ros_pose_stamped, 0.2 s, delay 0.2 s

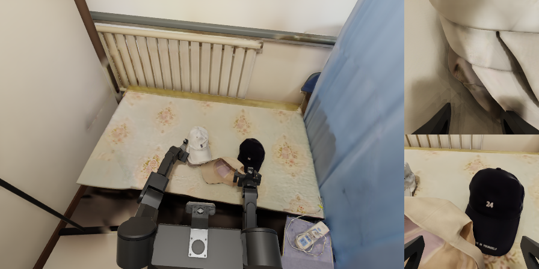R 446 -245 167, 94 -3 -34, -3 -100 1, 99. L 609 138 25, 38 -18 -90, -43 -90 0, 49. Camera -118 -3 1204, 62 2 -79, 5 -100 2
right_pose: {position: {x: 0.4458, y: -0.2447, z: 0.1666}, orientation: {x: 0.818, y: -0.007, z: 0.575, w: 0.013}}
right_gripper: {position: 0.0994}
left_pose: {position: {x: 0.6087, y: 0.1381, z: 0.0252}, orientation: {x: 0.952, y: -0.213, z: 0.213, w: 0.049}}
left_gripper: {position: 0.0491}

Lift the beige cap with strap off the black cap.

right_pose: {position: {x: 0.4458, y: -0.2447, z: 0.1664}, orientation: {x: 0.819, y: -0.006, z: 0.574, w: 0.013}}
left_pose: {position: {x: 0.6103, y: 0.1275, z: 0.0251}, orientation: {x: 0.951, y: -0.219, z: 0.214, w: 0.048}}
left_gripper: {position: 0.0495}
